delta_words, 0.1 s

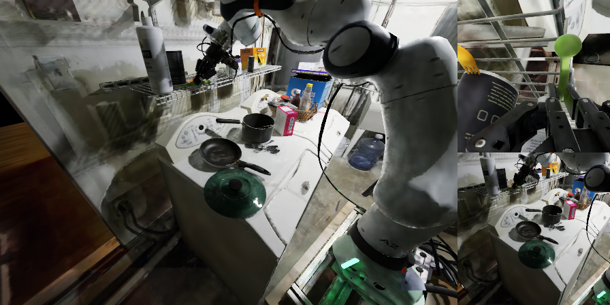R -139 151 749, -60 77 -23, 58 21 -79, 14. Camera 478, 1 58 81, 100 -2 0

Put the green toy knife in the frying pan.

R right 10 up 22 near 7 tipnear 1 close 14
